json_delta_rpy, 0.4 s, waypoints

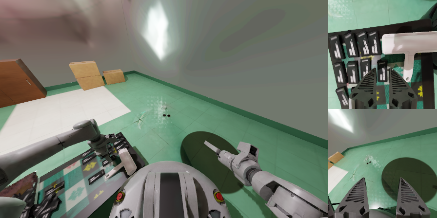R 343 -278 223, 78 -1 -62, -32 -86 -39, 119. L 377 433 38, 1 2 -100, -79 -61 -2, 46. Base. Camera 40 28 733, 81 0 -59, 0 -100 0

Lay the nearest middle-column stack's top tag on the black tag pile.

{"right": {"position": {"x": 0.0, "y": 0.0, "z": 0.1}}, "left": {"position": {"x": 0.3, "y": -0.4, "z": -11.1}, "rotation": {"roll": -0.1, "pitch": 0.2, "yaw": -0.3}, "grip": 0.40}, "base": {"forward": -0.3, "left": 0.0, "turn_left": 0.0}}
